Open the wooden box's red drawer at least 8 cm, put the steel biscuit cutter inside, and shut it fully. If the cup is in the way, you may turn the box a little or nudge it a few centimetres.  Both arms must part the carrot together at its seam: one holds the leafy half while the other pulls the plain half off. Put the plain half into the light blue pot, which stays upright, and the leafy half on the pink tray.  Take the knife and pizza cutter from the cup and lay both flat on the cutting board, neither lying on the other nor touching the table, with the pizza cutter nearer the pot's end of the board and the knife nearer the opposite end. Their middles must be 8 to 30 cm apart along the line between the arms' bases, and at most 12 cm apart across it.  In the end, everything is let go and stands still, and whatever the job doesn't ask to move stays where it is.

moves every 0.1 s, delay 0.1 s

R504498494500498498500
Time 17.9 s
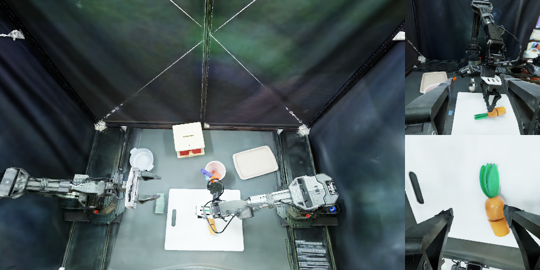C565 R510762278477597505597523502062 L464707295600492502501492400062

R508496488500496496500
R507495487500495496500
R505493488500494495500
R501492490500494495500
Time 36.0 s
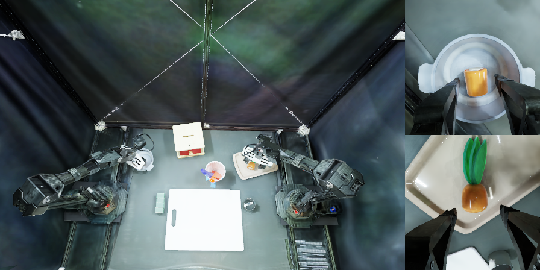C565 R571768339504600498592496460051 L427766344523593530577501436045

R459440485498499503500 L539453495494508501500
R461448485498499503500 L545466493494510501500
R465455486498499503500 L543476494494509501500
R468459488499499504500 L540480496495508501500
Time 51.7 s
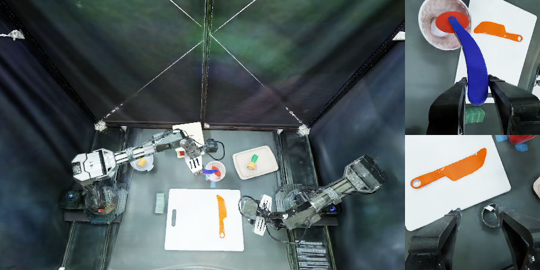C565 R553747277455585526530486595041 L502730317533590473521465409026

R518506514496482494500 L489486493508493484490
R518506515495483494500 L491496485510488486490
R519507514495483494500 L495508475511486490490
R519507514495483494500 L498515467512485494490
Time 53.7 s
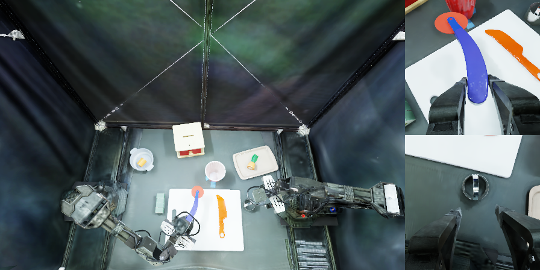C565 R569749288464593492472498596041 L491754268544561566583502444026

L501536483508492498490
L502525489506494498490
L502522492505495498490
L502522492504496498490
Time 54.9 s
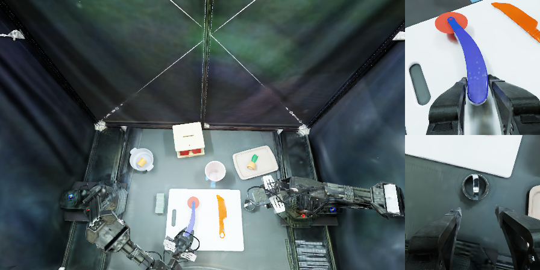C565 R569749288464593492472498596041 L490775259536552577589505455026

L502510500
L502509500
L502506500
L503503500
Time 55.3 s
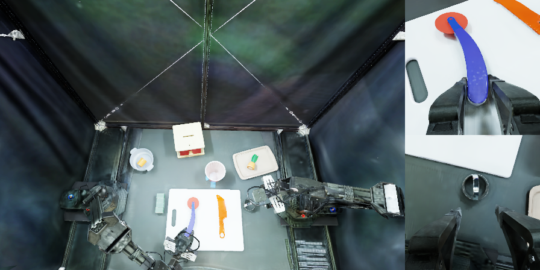C565 R569749288464593492472498596041 L490777259536552577589506455026

L502502501
L502502501
L503502501
L502502501
L502501501
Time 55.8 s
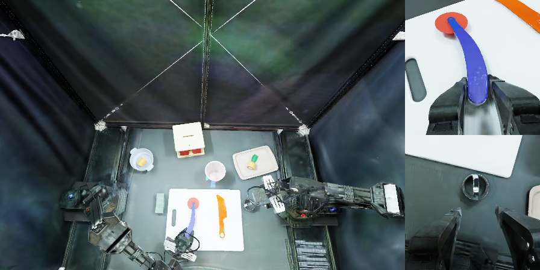C565 R569749288464593492472498596041 L490778259536552578589505455026

hold
hold
hold
hold
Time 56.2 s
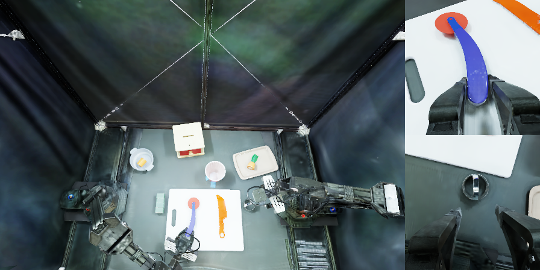C565 R569749288464593492472498596041 L491778259536551578589505455026

hold
R495511499500500500493 L500500501500500500520
R490522498500500500493 L500500501500500500520
R488530496 L500500501500500500516
R487532495
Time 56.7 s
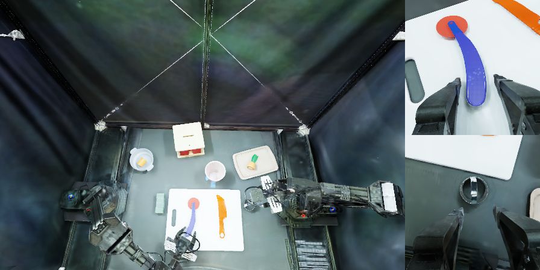C565 R567754288464593492473497596035 L491778259536551578589505455043

R489528495 L498487498
R492522496 L497474496
R494517496 L497463505498498499500
R495514496 L498459513495496499500
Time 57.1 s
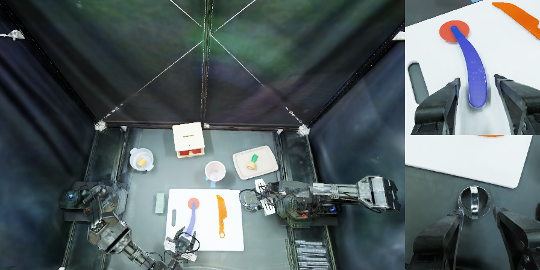C565 R563763288464593492473498596035 L490774259536551579590505456044

R496512496 L497462520494495499500
R498507497 L497471532494493500500
R500504497 L497478539494492500500
R501501497 L498482542493492500500
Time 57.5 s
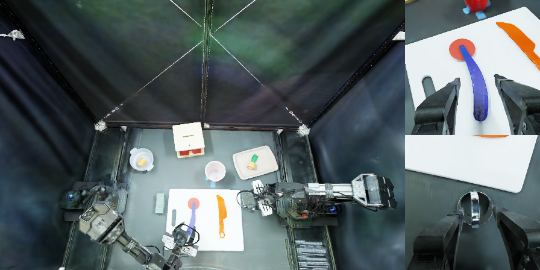C565 R562766287464593492473498596035 L490762265532555577592501461044

R501501497 L498488532495494500500
R501501497 L498490532495494500500
R501500498 L498490535494494500500
L498488540493493500500
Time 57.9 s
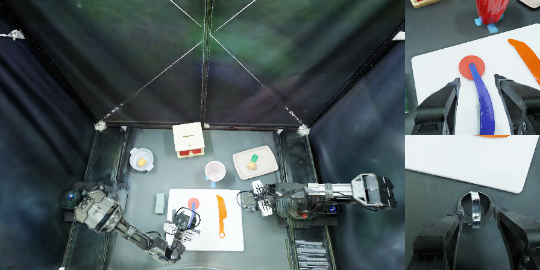C565 R562767287464593492473498596035 L490758276527560575595497469044

L498491534494494500500
R500500499500500500465 L497493533495494500500
R500500499500500500465 L497494535494494500500
R500499500500500500480 L497494541493493500500
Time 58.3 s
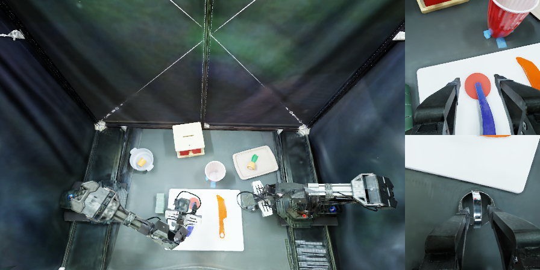C565 R562767286464593492472498596015 L491754288521565573597494477044

R500500501501500500491 L497495534495494500500
R500500501500500500491 L496497533495494500500
R500499500500501500491 L497498534494495500500
L497498541493494500500
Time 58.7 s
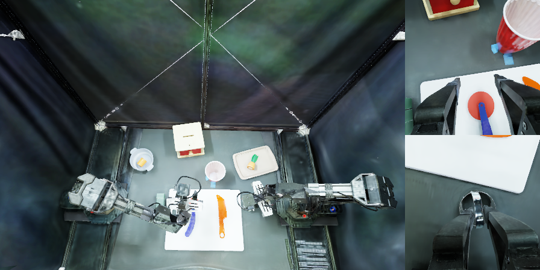C565 R562767286464593492472497596010 L491752300516570570599492485044

L496499534495494500500
L496499533495494500500
L497499533494495500500
L497497541493494499500
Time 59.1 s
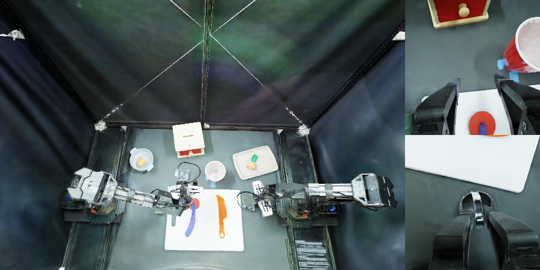C565 R562767287464593492472497596010 L490752312511574566599491493044

L498497533495494499500
R500493500 L500495532495494498500
R500485500 L502495532494495498500
R498478501 L502495540493494497500
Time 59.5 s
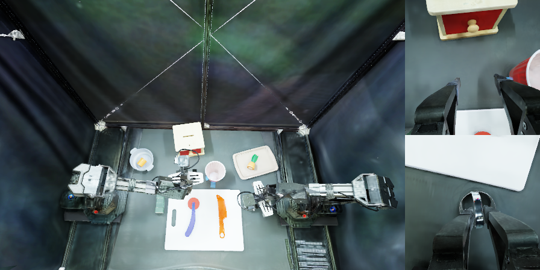C565 R563766286465593492472498596010 L489752324507578562600491500044

R495481501 L501496532495494498500
R492474505 L501497531495494498500
R490465509 L502498532494495499500
R491471508 L501499525496496499500
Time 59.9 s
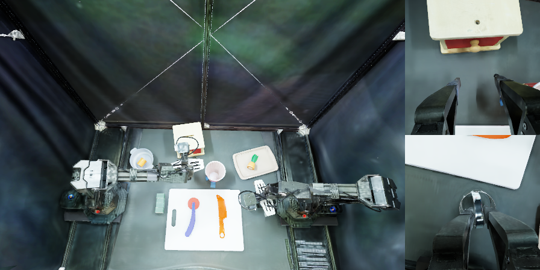C565 R563759286466594492472498596010 L489750336504582557599490508044

R487473516 L500500515498497499500
R483471522501502501491 L503501503
R481469525500503501491 L505501499
R480470527500503501491 L504501499
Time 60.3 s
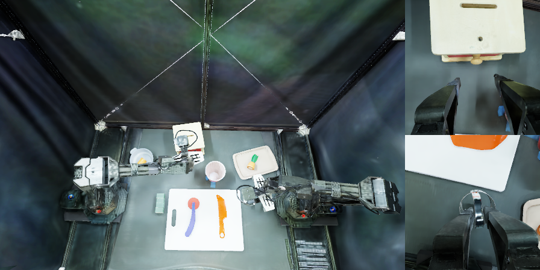C565 R559750291466594492472498596010 L489750341502584555599489513044

R479473527 L503501499
R481477525 L503501499
R484480522500502502491
R488485515
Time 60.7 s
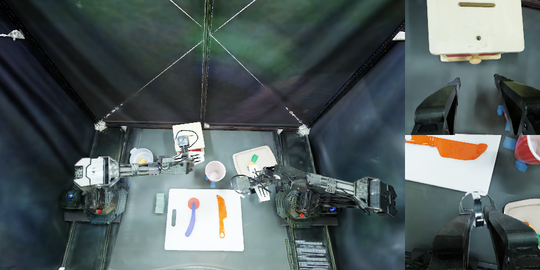C565 R553742299466594493474498596010 L489750341502584555599489513044

R490487513
R490488512
R490488513500502501491
R491489511
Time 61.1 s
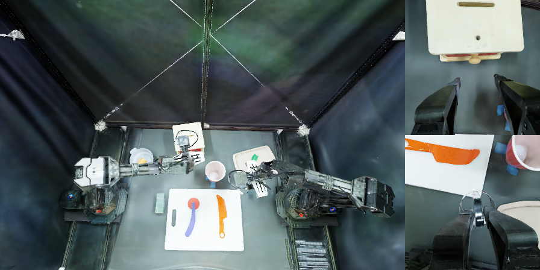C565 R551739302465593493474498597010 L490750341503584555599489512044

R492490511
R493490511
R493490511
R493490510
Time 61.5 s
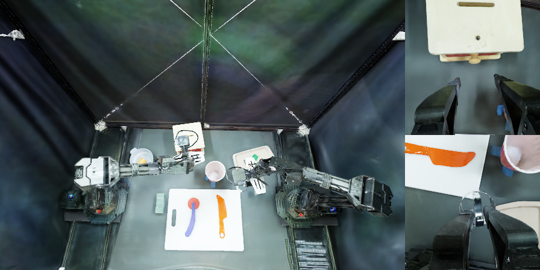C565 R549737304466594493475498597010 L490750341503584555599489512044

R494492508
R496494506
R496495505
R496495504
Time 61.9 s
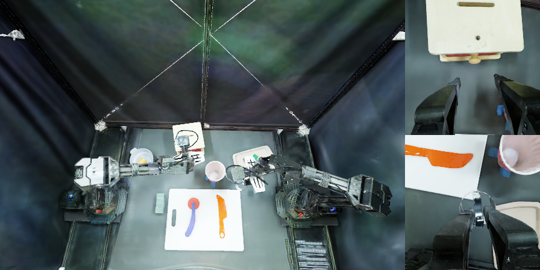C565 R549736305466594493475499597010 L490750341503584555599489512044

R497495505
R497495505
R497496504
R498498502
R499499501
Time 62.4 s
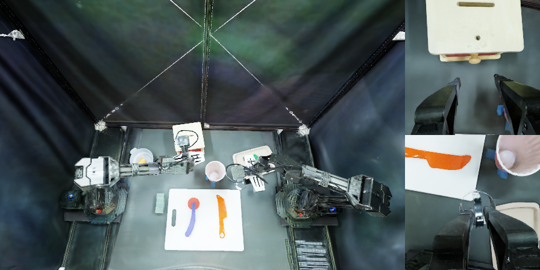C565 R548735306465593493476498597010 L490750341503584555599489512044

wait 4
L501509505499500499493
L501518509498500497493
L500527514498500496500
L496534518497498497500
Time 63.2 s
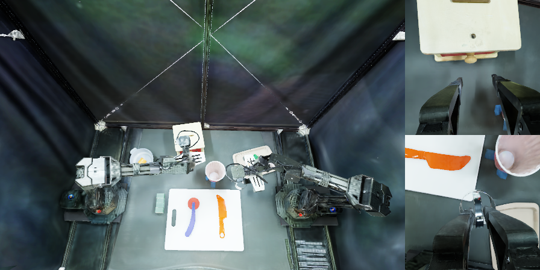C565 R548735307464593493476498597010 L491753342506584554598486511038

L495533518498498498500
L496529516498498498500
L496524513
L496520511
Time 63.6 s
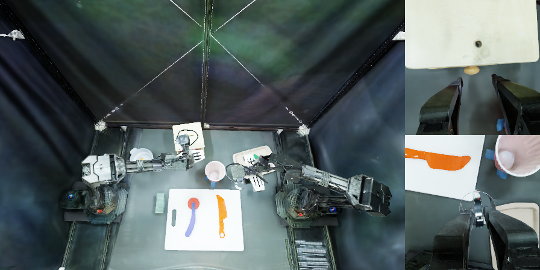C565 R548735307464593493476498597010 L492763347509585552598482512038

L496518511
L496517510
L495512508
L494507505
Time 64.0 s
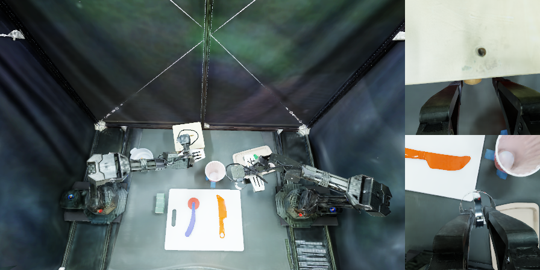C565 R548735307464593493476498597010 L492768350509585551598482512038

L494504503
L494503502
L494503502499499500462
L494503502499499500462
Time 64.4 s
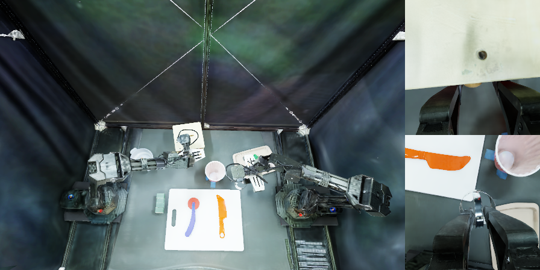C565 R548735307464593493476498597010 L492769351509585551598482512031

L496501502500499500477
L497501501500499500477
L497501501500499500477
L497501501
L496501502
L497499495
L499496488
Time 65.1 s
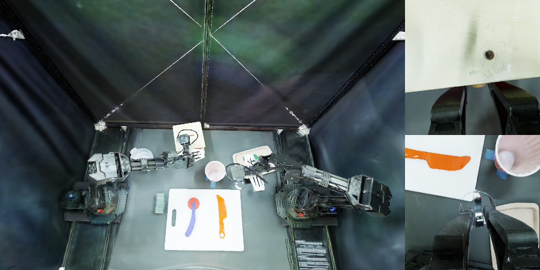C565 R548735307464593493476498597010 L492769351509585551598482512023

L500496480
L501495473
L503495465
L504495461
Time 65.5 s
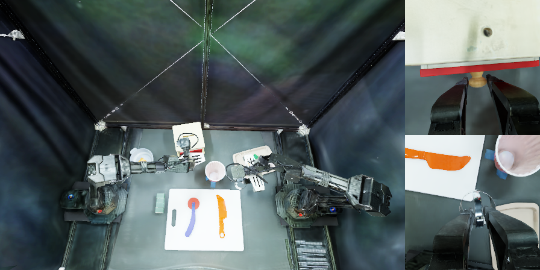C565 R548735307464593493476498597010 L492769345509585551598483513023

L505496458
L505496458
L504496464
L503495470
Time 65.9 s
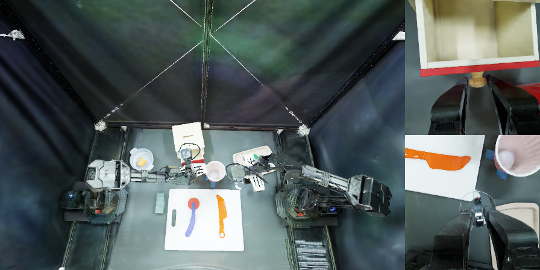C565 R548735307464593493476498597010 L495769331508585551598483513023

L502495482
L501495492
R489498505 L500495497500499499517
R479498511 L500495499500499499517
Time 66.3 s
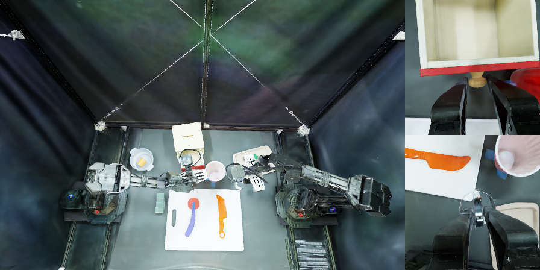C565 R547735307464593493476498597010 L495769325508586551598483512024

R470496517 L501495499500500499514
R466495521501501501491 L501496499
R467495521 L501496499
R466496521 L500492495
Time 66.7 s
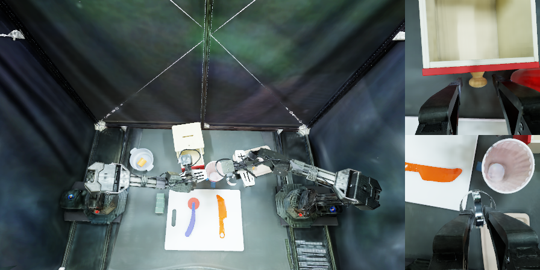C565 R537735312465593493476498597010 L495768325508585551598483513039

R465496523 L499488492
R465496523 L499485489501501501500
R465496524 L499485486503504503500
R465496523500501500491 L498486486506506505500
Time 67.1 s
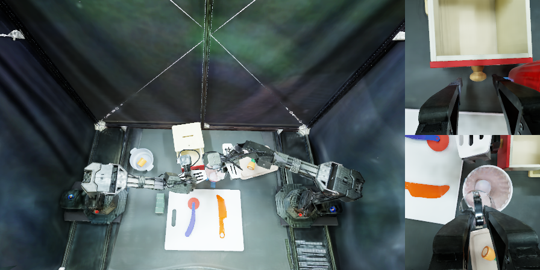C565 R524734319464593493477498597010 L494765323507585552598483514039

R465496523 L498487485507508506500
R465496523 L497489487508508506500
R466496523 L497491488508508506500
R466495523 L497493489508508507500
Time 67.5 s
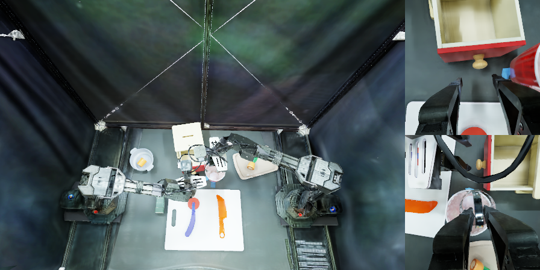C565 R511735327465593493476499597010 L492761318506581558599489505039

R466495523 L496495489508508507500
R469496521 L496496490507508507500
R474495518501502501491 L496498493506507506500
R479493516 L495500495506505506500
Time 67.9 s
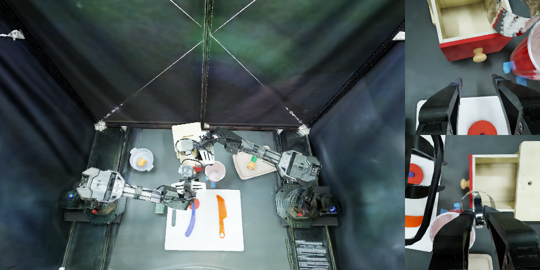C565 R499736334465594493477499597010 L492758314506577564600496496039

R487492511 L496501497504504504500
R490491509 L496502497503503504500
R491491509 L496503497503503504500
R492491509 L496503497503503504500
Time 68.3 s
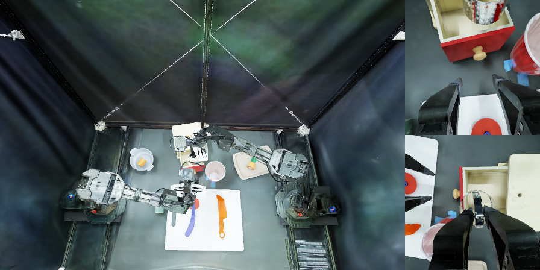C565 R493737337466594493477499597010 L491757313506574567600499492039

R493491507 L496503497503503504500
R494490507 L496503498503503504500
R495490507 L496504499503503504500
R495490507 L496504499502503504500
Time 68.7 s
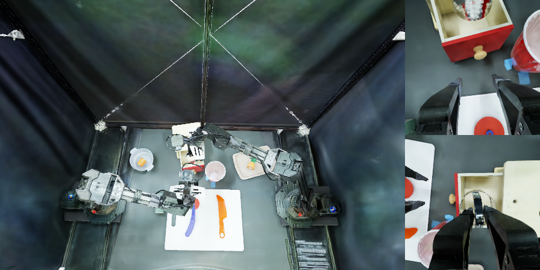C565 R490738339466594493477499597010 L491757312506573568600500490039

R495490507 L496504498502502504500
R497489505 L497504499502502503500
R500489503 L498504499501502503500
R501488503 L498505500501501502500
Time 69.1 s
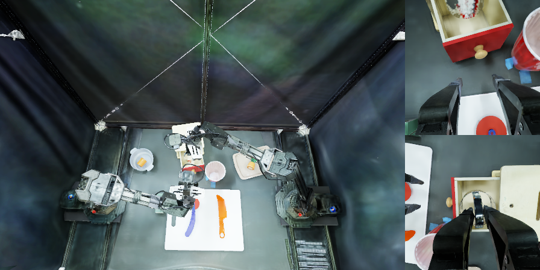C565 R488738340466594493477499597010 L490756312506572569599502489039

R502489503 L498505500
R501488503 L498505500
R502489503 L498504500
R502489502 L498504500
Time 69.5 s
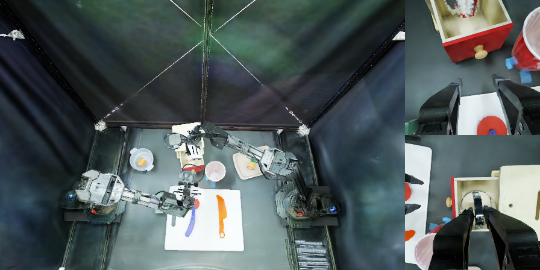C565 R488738340466594493478499597010 L490757312506572569599503489039

R501491501 L499503500
R501491499
R501491499
R500494500
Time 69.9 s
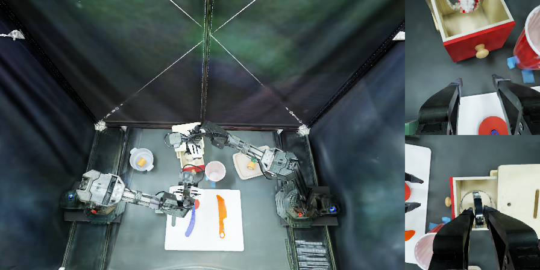C565 R488736341465594494478498598010 L490757312506572569599504488039

hold
hold
hold
R499511500
R498523499
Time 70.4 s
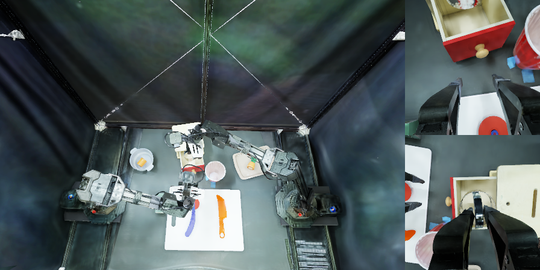C565 R488736341464593494478498598010 L490757312506572569599504488039

R499537498
R500544497
R501533496
R501534496
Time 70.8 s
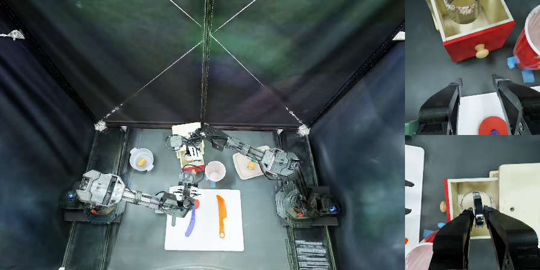C565 R488745341463593495480497598010 L490757312506572570599504488039

R501540496
R501541496
R502541495
R502533495
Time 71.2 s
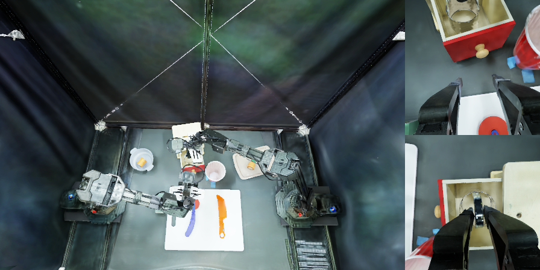C565 R488753342462592496480496598010 L490757312505572570599504488039

R502525495498500497491
R502520495498499497514
R502518494498499497511
R503519494498499497508
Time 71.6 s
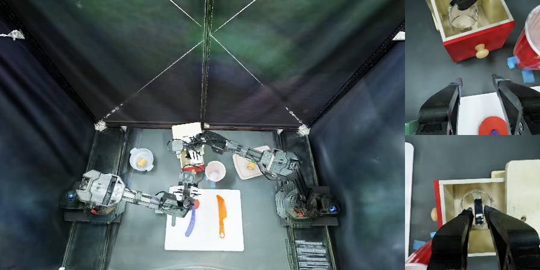C565 R487756342461592496480496598016 L490757312505572570599504488039

R503519495498499497500
R502514496
R501508497
R501493498
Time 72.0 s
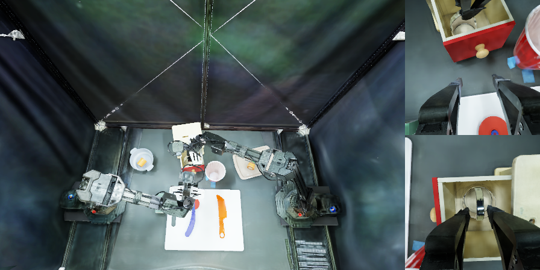C565 R488759341463593495480497598020 L490757312505572570599504488039

R502479499
R507462499
R510444500
R520445499502501503520
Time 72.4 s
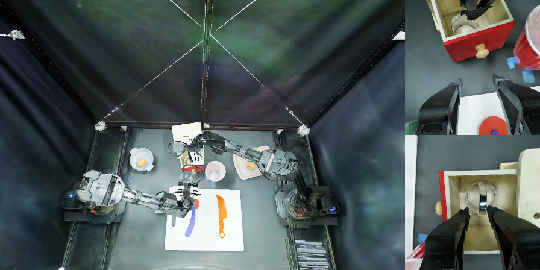C565 R491756339467594492478500598020 L490757312505572570599504488039

R529455498502501503520
R534468498502501502511
R539476499
R540479497
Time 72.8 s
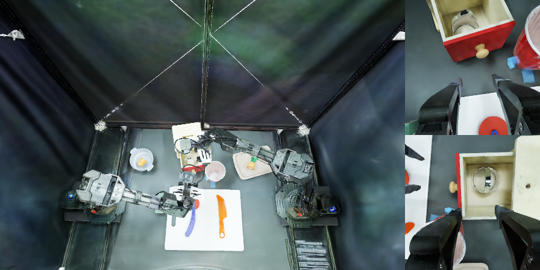C565 R500744337466594493478499598040 L490757312505572570599504488039

R540481496
R539483496
R535485496
R530487497
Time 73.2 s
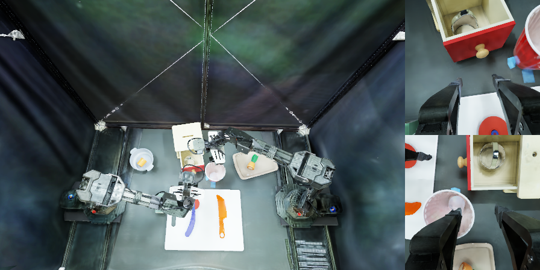C565 R513739335465594494478498598040 L490757312505572570599504488039

R525490498
R517493499
R514494500
R513495500
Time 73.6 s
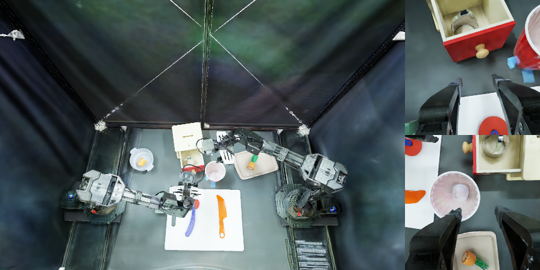C565 R521736334465593494478498598040 L490757312505572570599504488039

R512494500
R511495501
R510496500
R510497500
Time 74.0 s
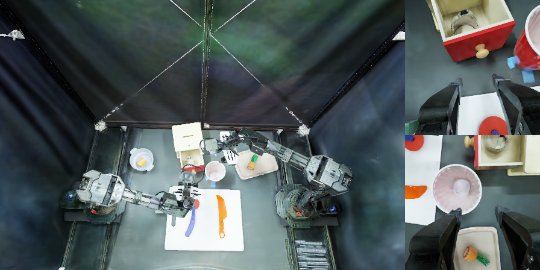C565 R524735333464593494478498598040 L490757312505572570599504488039

R510497500
R509496500
R506497500
R504499501
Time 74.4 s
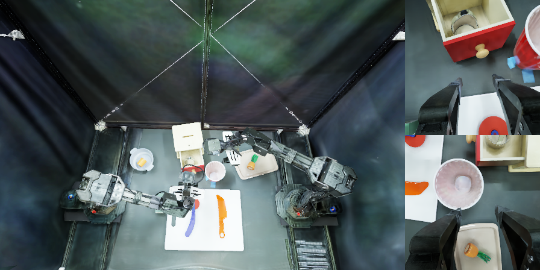C565 R527734333464593495478497598040 L490757312505572570599504488039

R502499502
R502499502
R502499502
R502499502
R502499502
hold
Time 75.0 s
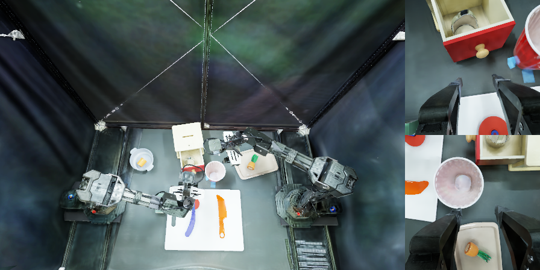C565 R527734333464593495479497598040 L490757312505572570599504488039

hold
hold
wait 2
L497507510500498501467
L494514519500496500467
